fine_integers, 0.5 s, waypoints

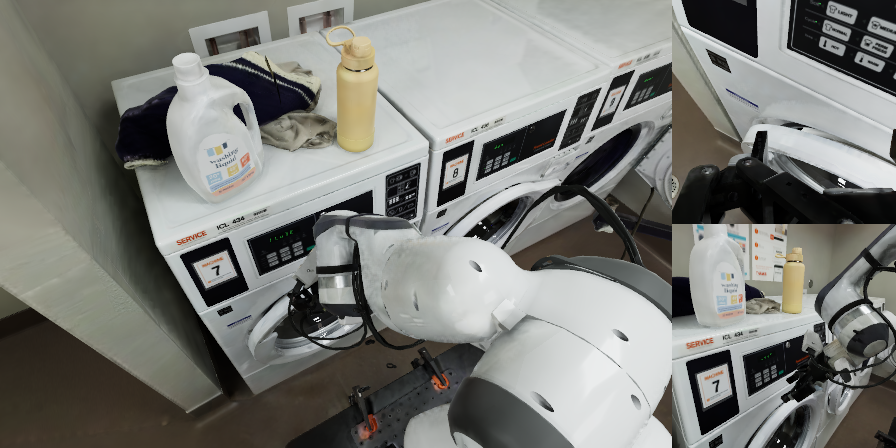R 462 103 -178, 61 39 -69, 51 -86 -3, 88. Camera 34 242 641, 53 -29 -80, -48 -87 0
46195,10310,-17758,-25973,-6939,-11040,8816

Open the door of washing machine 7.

48751,9611,-29936,-26371,-7483,-10519,8860
